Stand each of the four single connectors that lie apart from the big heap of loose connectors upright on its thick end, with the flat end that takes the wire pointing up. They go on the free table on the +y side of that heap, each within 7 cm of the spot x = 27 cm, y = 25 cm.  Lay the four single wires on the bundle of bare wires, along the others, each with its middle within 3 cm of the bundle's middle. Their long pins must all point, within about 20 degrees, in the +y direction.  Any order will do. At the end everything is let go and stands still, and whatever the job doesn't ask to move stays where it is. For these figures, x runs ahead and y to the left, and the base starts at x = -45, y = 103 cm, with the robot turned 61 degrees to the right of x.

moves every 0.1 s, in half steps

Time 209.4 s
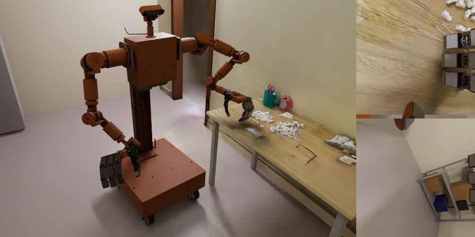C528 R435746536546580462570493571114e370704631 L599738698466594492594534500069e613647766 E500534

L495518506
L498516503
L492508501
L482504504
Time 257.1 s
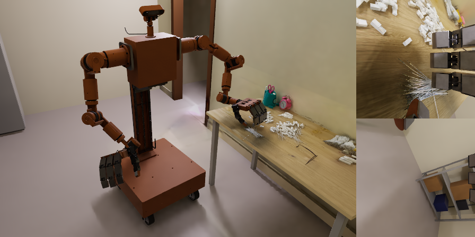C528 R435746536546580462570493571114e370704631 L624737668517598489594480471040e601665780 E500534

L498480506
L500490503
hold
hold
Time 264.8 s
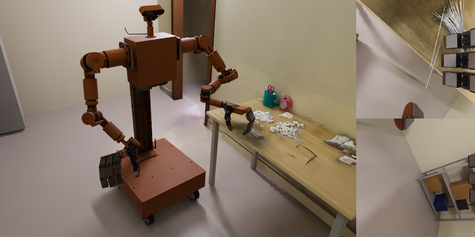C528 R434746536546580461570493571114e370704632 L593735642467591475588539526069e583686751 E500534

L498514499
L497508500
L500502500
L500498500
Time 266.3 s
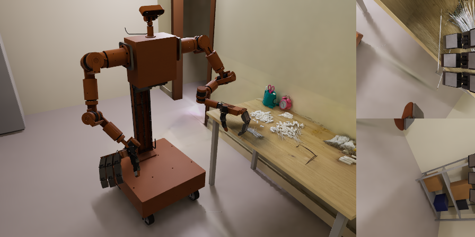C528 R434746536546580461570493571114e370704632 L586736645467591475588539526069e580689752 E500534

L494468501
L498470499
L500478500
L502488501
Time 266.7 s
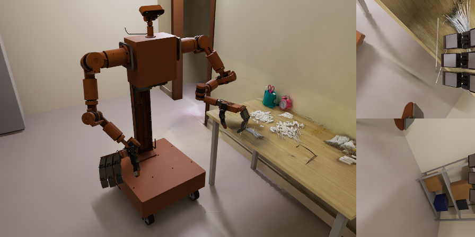C528 R434746536546580461570493571114e370704632 L584732645467591475588539526069e581688751 E500534

Le509494494
Le507494493
hold
hold
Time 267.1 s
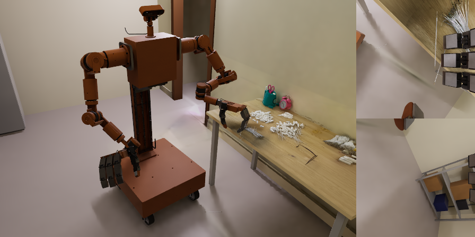C528 R434746536546580461570493571114e370704632 L584731645467591475588539526069e583687752 E500534

hold
L500498507500508500500
L501498513501516498500
L504494532502534497500
L503490544502550497500
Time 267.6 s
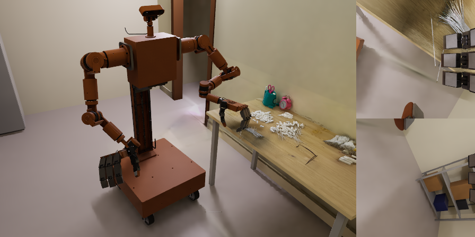C528 R434746536546580461571493571114e370704632 L585730649464591482592538509069e591679760 E500534

L507492562503566495500
L509492570503576492500e597342602
L512496575504576491500e567346588
L514500574504576491500
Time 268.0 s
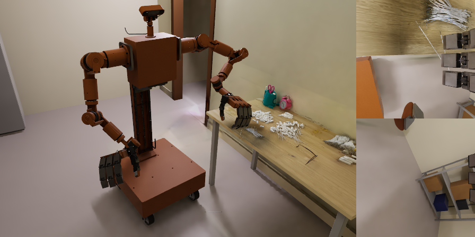C528 R434746536546580461571493571114e370704632 L584728662461592503584537460069e608652779 E500534

L514506567504568491500
L511510560505560489500
L507510542503546490500
L508510530501534491500
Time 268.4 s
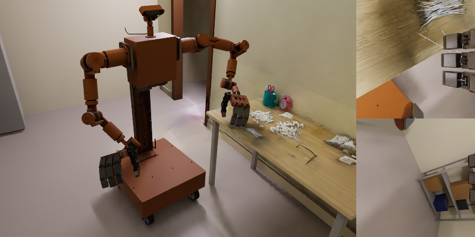C528 R434746536546580461570493571114e370704632 L586730674470593519564535432069e610641785 E500534

L504512515501516496500
L503516502499506494500
L500510500
hold
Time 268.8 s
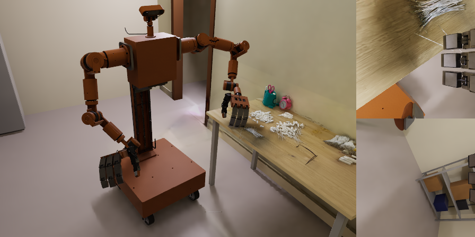C528 R434746536546580461570493571114e370704632 L587732674473594520562533428069e610641784 E500534

hold
hold
L499514502500498503500
L498528503
L496534505
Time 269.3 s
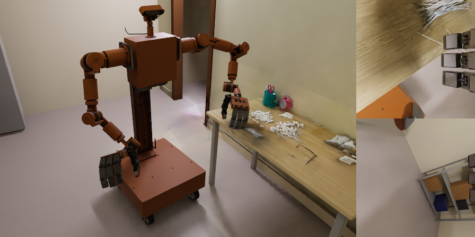C528 R434746536546580461570493571114e370704632 L587735675472594520562533429069e610643783 E500534

L496536505
L498528503
L499520502
L496512509
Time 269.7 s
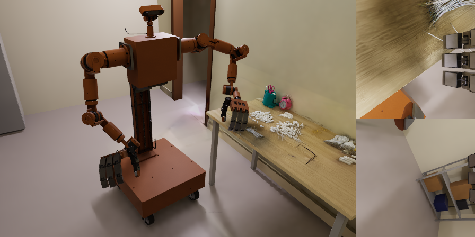C528 R434746536546580461570493571114e370704632 L587740675472594519562532429069e609647782 E500534

L493508520
L487504535
L483502544
L484502550
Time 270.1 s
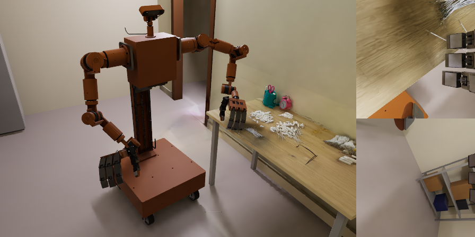C528 R434746536546580461571493571114e370704632 L584741682473594519562532428069e609645784 E500534

L484502550
L483502547
L485502546
L487502535
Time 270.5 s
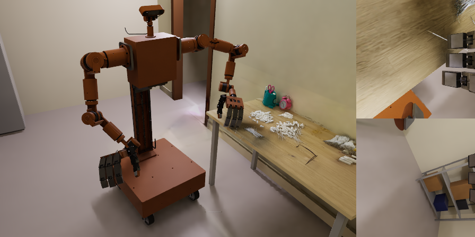C528 R434746536546580461571493571114e370704632 L581741690473594519562532428069e608642788 E500534

L491500523
L495488511
L499478504
L502466497503494500500
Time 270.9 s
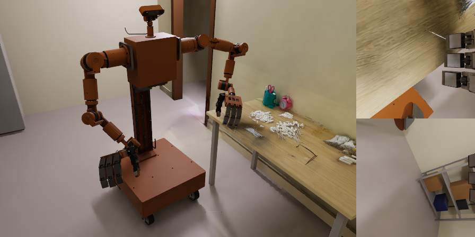C528 R434746536546580461571493571114e370704632 L579739694472594520562534429069e608640790 E500534

L503456492501490498500
L504464474501468491500
L508478454503448485500
L498482454505444494500
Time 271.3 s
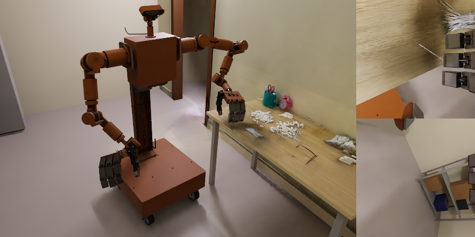C528 R434746536546580461571493571114e370704632 L583732686478596514582526449069e608639791 E500534

L499486457503446492500
L498496469502462494500
L495510479501476498500e499548457
L498516489500488500500e503528465
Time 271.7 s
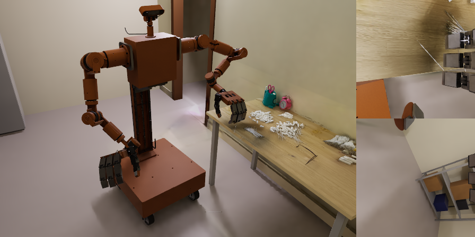C528 R434746536546580461570493571114e370704632 L581733681478597510593524471069e607650785 E500534

L500516493
L500510500
hold
hold
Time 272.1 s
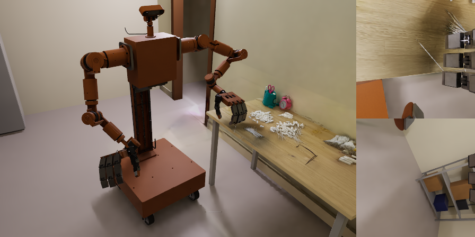C528 R434746536546580461570493571114e370704632 L582734680478597509593524471069e607652783 E500534

hold
L499514494
L497528490501498498500
L494534491501496498500
L493534493
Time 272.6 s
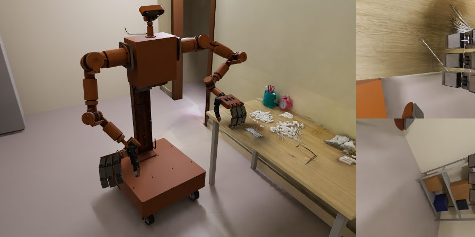C528 R434746536546580461570493571114e370704632 L581739679479597510593523473069e606656781 E500534

L497528498
L497520500e502510480
L496510512e505500486
L495504521
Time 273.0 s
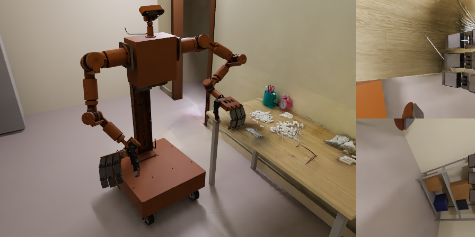C528 R434746536546580461570493571114e370704632 L580742680479597509593523473069e605658779 E500534

L489504549
L485504573
L481502588
L481500592
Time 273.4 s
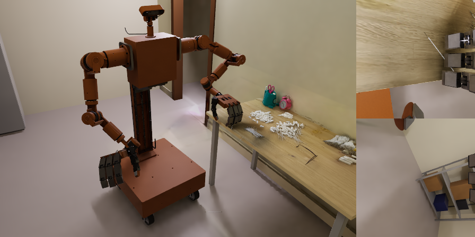C528 R434746536546580461571493571114e370704632 L578743694479597508594522473069e604656784 E500534

L478502595503496500500e498490520
L477502594503494500500e494498515
L475502593500482500500
L475500590500472500500
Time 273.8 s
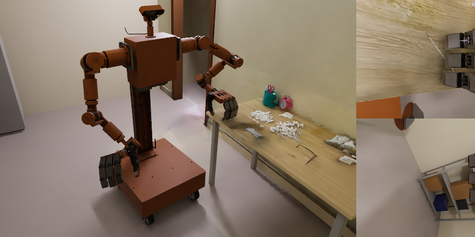C528 R434746536546580461571493571114e370704632 L573743714478597507596523482069e601658789 E500534

L470502594502460501500
L466502592500450500500
L465502590499446502500
L466502589500448503500
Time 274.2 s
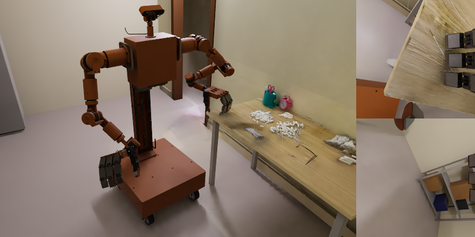C528 R434746536546580461571493571114e370704632 L567743732477597498596523517069e588672793 E500534

L471502575502456501500e428550518
L476502561502464501500
L485500541500476500500
L491500526500486500500
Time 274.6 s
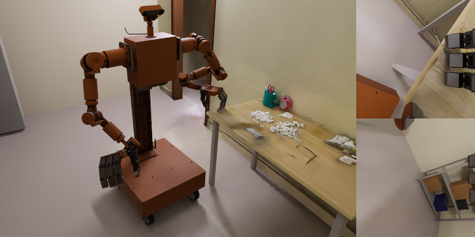C528 R434746536546580461571493571114e370704632 L563743743477597493589524538069e577679797 E500534

L493490513500494500500e481492526
L498478503e491484530
L506472505501504496500
L513472507499510492500
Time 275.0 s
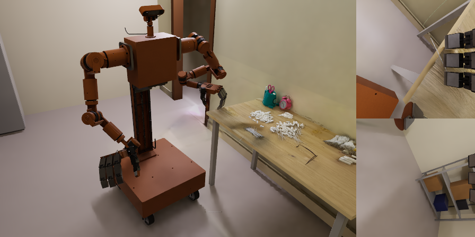C528 R434746536546580461571493571114e370704632 L564739745480598493590521538069e575676801 E500534

L531486512498526476500
L548500519497540463500e521462525
L554504524498546459500e520460527
L553506526499546457500
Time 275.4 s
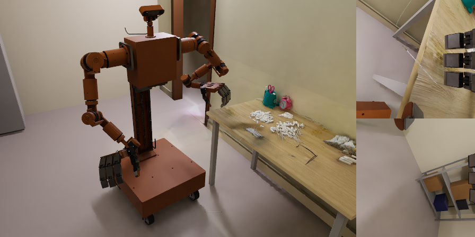C528 R434746536546580461571493571114e370704632 L573739749503600494599497511069e580670804 E500534

L545504520498538464500
L537502514498530472500
L523502509498518482500
L514500505500510490500
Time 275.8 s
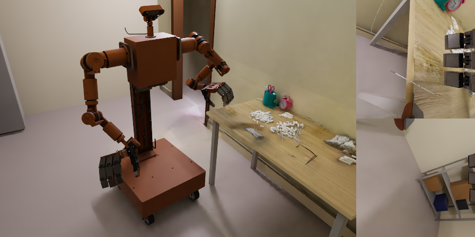C528 R434746536546580461571493571114e370704632 L579740752520598492598480492069e581668805 E500534

L506500502501506496500e496492512
Le495494511
hold
hold
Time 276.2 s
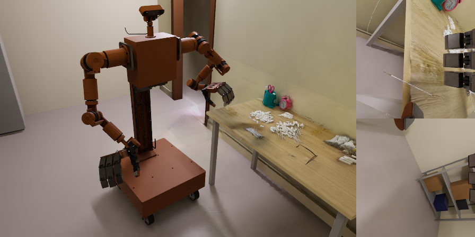C528 R434746536546580461571493571114e370704632 L580740752521597490597478491069e581667806 E500534

hold
L502506511500502500460
L505512521500504500460
L509520536501506498500
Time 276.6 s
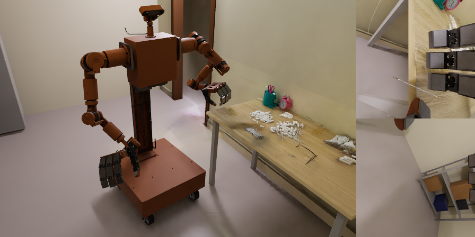C528 R434746536546580461571493571114e370704632 L581742755521597490597478488028e580668807 E500534

L510526544501508498494
L511530533501506498500
L508532516
L505526506e473510510
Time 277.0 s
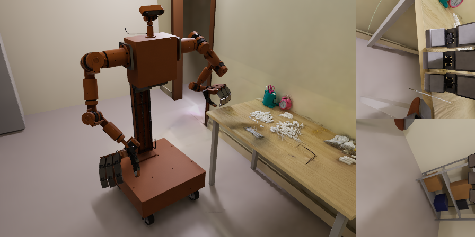C528 R434746536546580461571493571114e370704632 L583748760521597489596478485024e576670807 E500534

L503522502e477506511
L500512503
hold
hold
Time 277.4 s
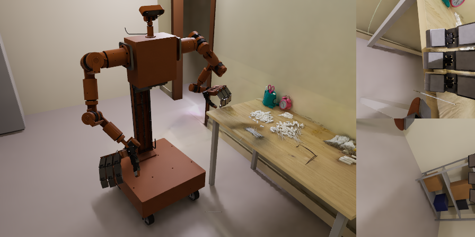C528 R434746536546580461571493571114e370704632 L583750760521597490596478484024e574671808 E500534

hold
L500500500500500500484
L500500500500500500484
L500500500500500500506
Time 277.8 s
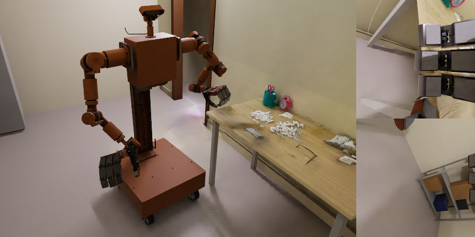C528 R434746536546580461571493571114e370704632 L583750760521597490596477484004e574671808 E500534

hold
L500500500500500500506
L500500500500500500505
L500500500500500500505
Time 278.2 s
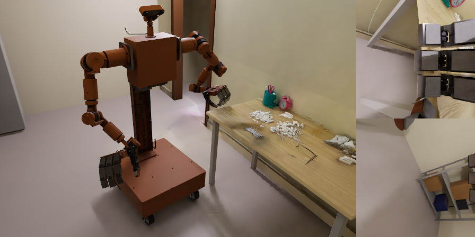C528 R434746536546580461571493571114e370704632 L583750760521597490596477484004e574671808 E500534

hold
hold
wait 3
L500488500
L500476500
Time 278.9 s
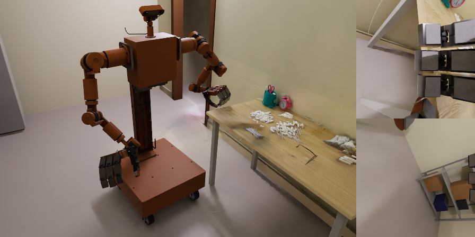C528 R434746536546580461571493571114e370704632 L583749760521597490596477485004e575670808 E500534

L503458490
L504446478
L505450466
L506456460
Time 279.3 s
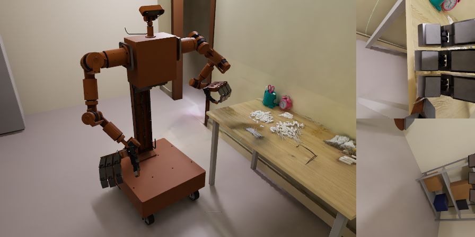C528 R434746536546580461570493571114e370704632 L583739756521597490596478485004e582664809 E500534

L505470469
L504482481e510482507
L501492491e501488508
hold
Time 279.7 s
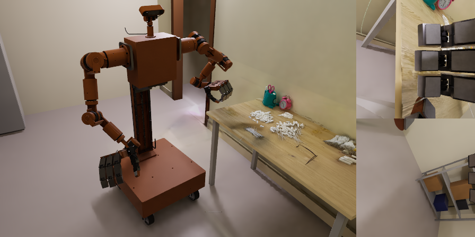C528 R434746536546580461571493571114e370704632 L585735752521597489596477485004e585660809 E500534

hold
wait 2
L505498489
L511498478500502500500
L524496453502504501500
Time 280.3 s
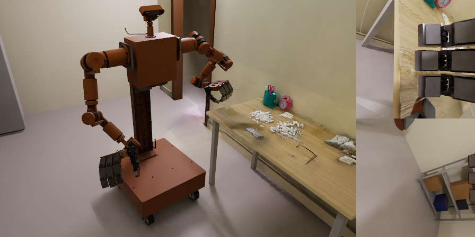C528 R434746536546580461570493571114e370704632 L585735749520597490596478483004e587659808 E500534

L536492430502506501500
L545490410500506500500
L552488394500506500500
L553488393502506501500
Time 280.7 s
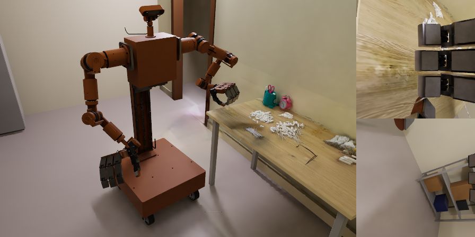C528 R435746536546580462570493571114e370704631 L594733730519598490596479479004e594655804 E500534

L556488392502508501500
L556492392500508500500
L556494392500506500500
L554496391502506501500
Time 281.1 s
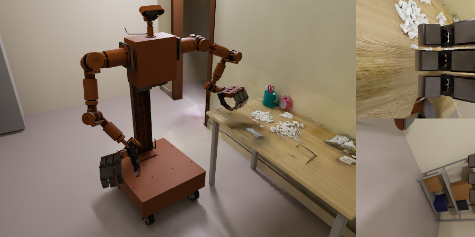C528 R435746536546580462570493571114e370704631 L606732707518598490594480474004e599652798 E500534

L553498393502506501500
L554502391502508501500
L554504391502508501500
L556504392500506500500
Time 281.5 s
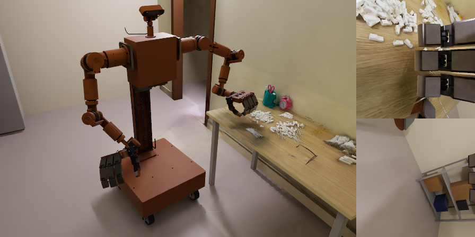C528 R435746536546580462570493571114e370704631 L617733685516598491593481468004e602655791 E500534

L553504393500506500500
L544506408502506501500
L537504421
L524518450
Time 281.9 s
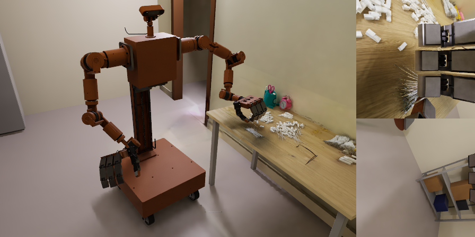C528 R435746536546580462570493571114e370704631 L626735667516598491592482466004e602660783 E500534

L510532475500502500500
L503532492
L501524498
L498510499
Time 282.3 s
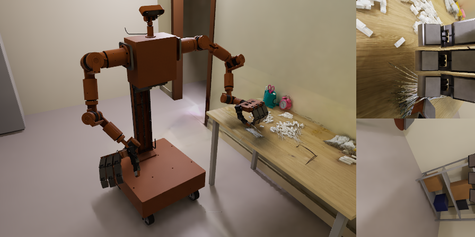C528 R434746536546580461570493571114e370704632 L627740665516598491592482465004e601665779 E500534

hold
hold
hold
L501508498
L501518498497500500500
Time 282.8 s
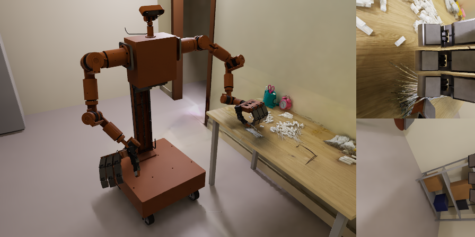C528 R434746536546580461570493571114e370704632 L627741664516598490592482465004e600666778 E500534

L500520497
L500518497
L500510500
hold
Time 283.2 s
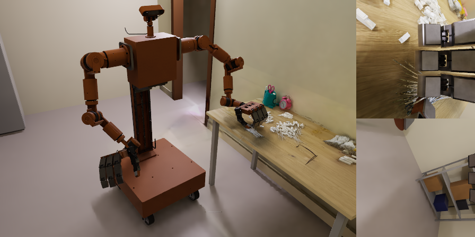C528 R434746536546580461570493571114e370704632 L627744664515598490592482465004e599669776 E500534

hold
hold
L498496499500502500538
L500492500500502500538
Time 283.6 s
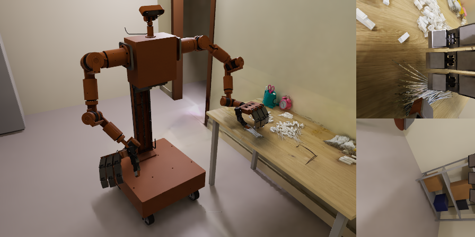C528 R434746536546580461570493571114e370704632 L627743664516598489592481465036e599668777 E500534

L500488500500500500512
L499490502
L498478506
L497466510
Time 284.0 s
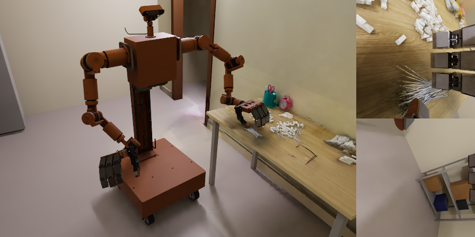C528 R434746536546580461570493571114e370704632 L627740665515598489592482464041e600666778 E500534

L497470508
L498478506
L499490504
hold
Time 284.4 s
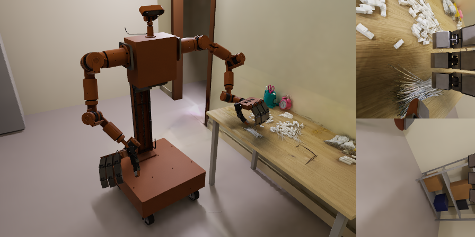C528 R434746536546580461570493571114e370704632 L626736666515598489592482464041e602662781 E500534

hold
hold
L497496500502504501529
L493492503502508504529
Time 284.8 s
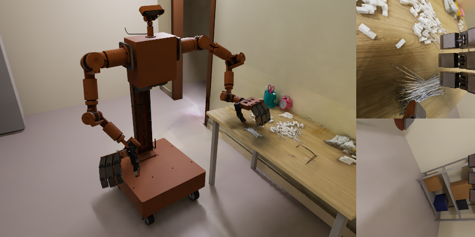C528 R434746536546580461570493571114e370704632 L626736667514599490591484463066e603660781 E500534

L475486507509522511508
L461480509516536516500
L448474514524550522500
L438468517529560525500
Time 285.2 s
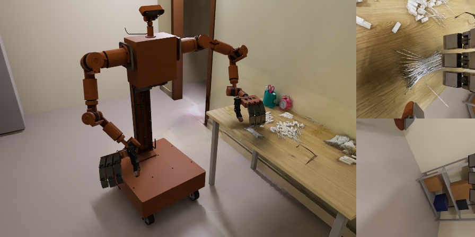C528 R434746536546580461570493571114e370704632 L614732669494600502576505436069e608649783 E500534

L440470518528562523500
L442476515526562521500
L450482511522554518500
L456486506517546514500
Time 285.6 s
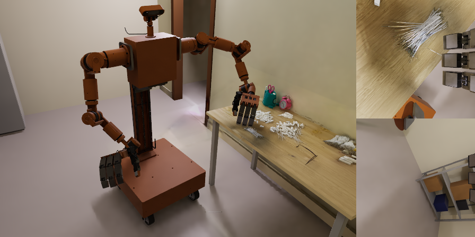C528 R435746536546580462570493571114e370704631 L602727673482595525542531415069e613642775 E500534

L475510504509528509500
L488528499503514502500e507504446
L494528498e508496459
L497520498
